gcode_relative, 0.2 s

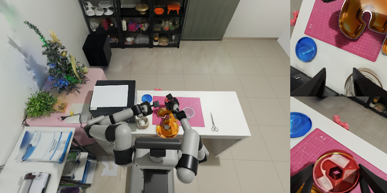R 534 -121 122, 79 35 -51, 51 -83 21, 58. L 407 32 194, 45 -36 -82, -88 -35 -33, 36. Camera -178 29 1232, 56 4 -83, 4 -100 -2

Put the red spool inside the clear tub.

T1 G91 G1 X-6.2 Y-0.1 Z9.9 A-0.2 B-6.5 C4.5 S17.2
T2 G91 G1 X15.7 Y-18.2 Z6.9 A-7.4 B2.5 C2.5 S36.4
